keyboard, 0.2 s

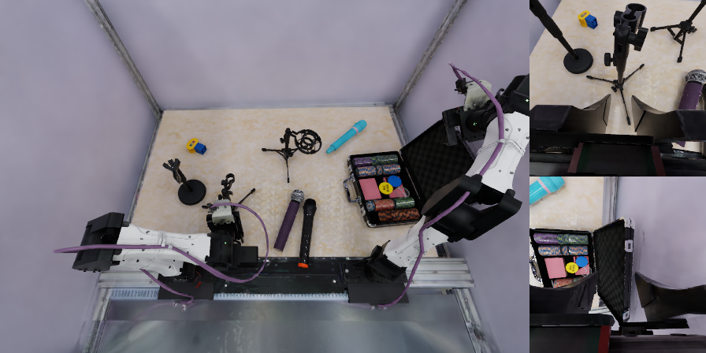R 575 595 462, 16 79 59, 96 -27 9, 74. L -147 747 260, -8 40 91, 99 -2 10, 45. Camera 862, -3 87 49, 100 4 0

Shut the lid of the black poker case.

R> d6 w1 l1 x1 L> d1 f6 q1 x1
